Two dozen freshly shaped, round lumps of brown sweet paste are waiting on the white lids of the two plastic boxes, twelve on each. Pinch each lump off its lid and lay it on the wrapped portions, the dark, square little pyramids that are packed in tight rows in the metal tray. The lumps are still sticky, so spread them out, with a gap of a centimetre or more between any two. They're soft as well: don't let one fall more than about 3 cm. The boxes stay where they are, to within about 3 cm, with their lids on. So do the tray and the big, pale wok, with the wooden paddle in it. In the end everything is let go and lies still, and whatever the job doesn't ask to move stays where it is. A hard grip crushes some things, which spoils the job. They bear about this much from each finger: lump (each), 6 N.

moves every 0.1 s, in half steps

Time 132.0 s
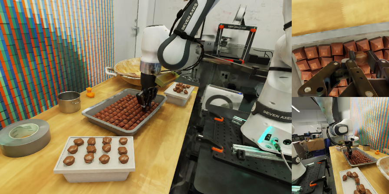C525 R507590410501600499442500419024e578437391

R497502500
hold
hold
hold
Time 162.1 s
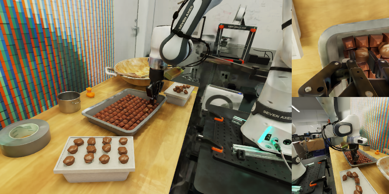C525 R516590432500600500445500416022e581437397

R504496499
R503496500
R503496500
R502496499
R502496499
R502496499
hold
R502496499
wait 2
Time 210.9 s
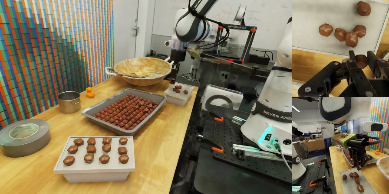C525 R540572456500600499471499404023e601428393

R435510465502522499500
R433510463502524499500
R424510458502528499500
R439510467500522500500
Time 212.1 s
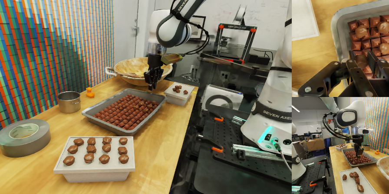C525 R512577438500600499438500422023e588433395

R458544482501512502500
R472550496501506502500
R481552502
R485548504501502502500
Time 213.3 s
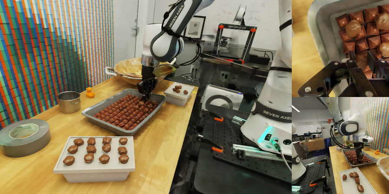C525 R507590437499600500435499424023e577440399

R509504493
R508502494
R509502495
R510502497
R510502497
R510502497
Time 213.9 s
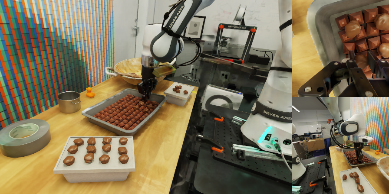C525 R507590437499600500435500424023e577440399

R509502495
R509500495
R506500495
R503498498
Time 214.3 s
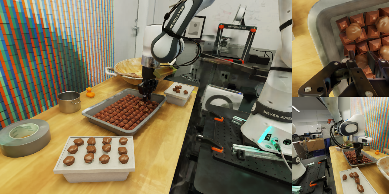C525 R508590436500600500435500424023e577440399

R502496499
R502496499
R502496499
R502496499
R502496499
R502496499
R500496500
R502496499
R502496499
R500496500
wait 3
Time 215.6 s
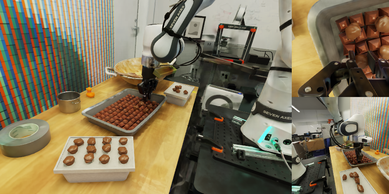C525 R508590436500600500435500424023e577440399

hold
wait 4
R500500500500500500513
R500500500500500500513
R500500500500500500512
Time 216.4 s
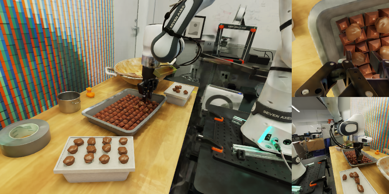C525 R508590436500600500435500424035e578440399

hold
hold
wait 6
R500470500500512500500
R500442500500526500500
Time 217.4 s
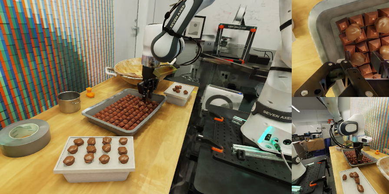C525 R508589436501600500433501426037e579439399

R520410510498536501500
R538390516498542501500
R562406525498542501505
R580432529498540504505
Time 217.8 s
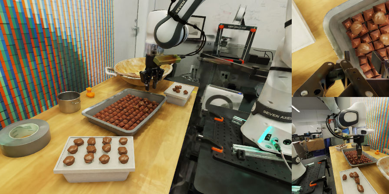C525 R513575440502600501420502440040e587433394

R584458526498534504500
R588478528497534502500
R587484531497534502500
R580486531497532502500
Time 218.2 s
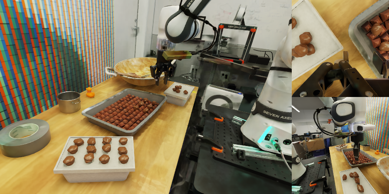C525 R526571446502600501411502454042e596429391

R580486534498532504500
R577486534498532504500
R573486532498530504500
R551488524499522506500
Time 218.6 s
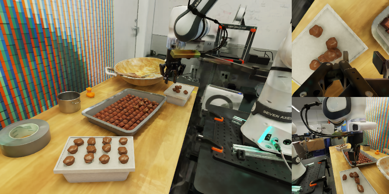C525 R538570451502600500405502468042e602428391

R542496521499518506500
R533502517499516506500
R529506518499516506500
R525506519501514504500
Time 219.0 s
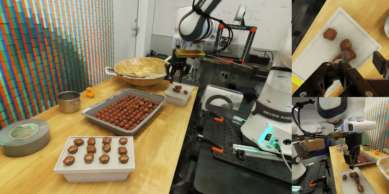C525 R545570453503600499403502475042e604427390

R518506519502514506500
R512504519502512506500
R508504519502510506500
R509504521503508508500
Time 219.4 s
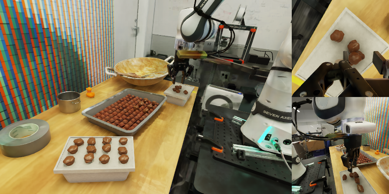C525 R548571454503600498402503480042e605427390

R507504522503508508500
R506504521503508508500
R501502517503506508500
R494500515503504508500
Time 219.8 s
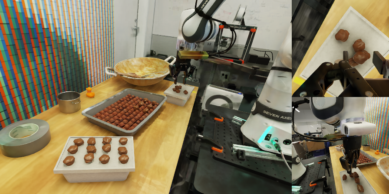C525 R551572455503600498402503482042e605427391

R491500515503504508500
R490500513503504508500
R490500513503504508500
R491500512502502506500
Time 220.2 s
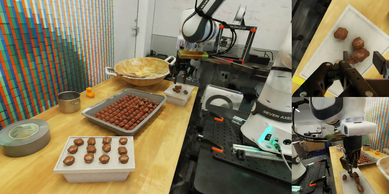C525 R550572456501600499401501484042e605427391

R495500506
R495502504
hold
hold
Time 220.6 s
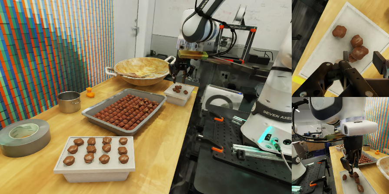C525 R549571456500600500401500485042e605427391

hold
hold
hold
hold
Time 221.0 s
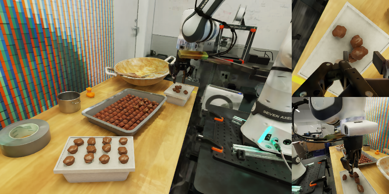C525 R549571456500600499401500484042e605427391

R492518503503500500500
R486534505504500502500
R486546505
R492554503
